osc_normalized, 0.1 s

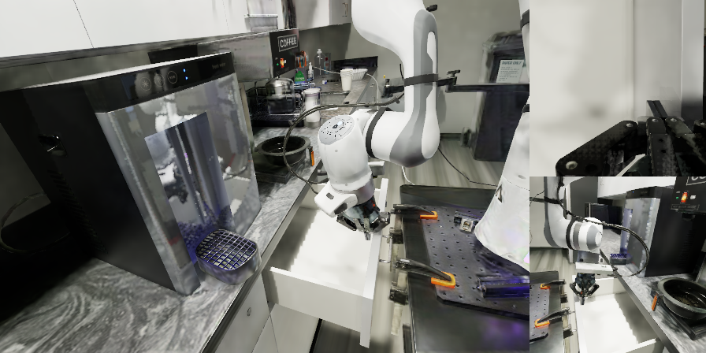R 277 -33 138, -19 -27 -95, -98 8 17, 0. Camera 278 533 626, 38 -80 -46, -92 -36 -14

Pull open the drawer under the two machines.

[0.003, 0.002, -0.001, 0.000, 0.000, 0.000, 0.99]
